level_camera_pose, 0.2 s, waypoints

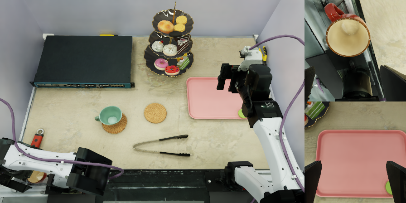R 306 714 483, 0 44 90, 100 0 0, 87. L -406 849 165, -22 97 6, 32 1 95, 86. Camera 954, 1 88 47, 100 -1 0
R577679371500544590600500500087 L399712291478597506532501595086

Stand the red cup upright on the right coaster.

L398712292477597508533500594087
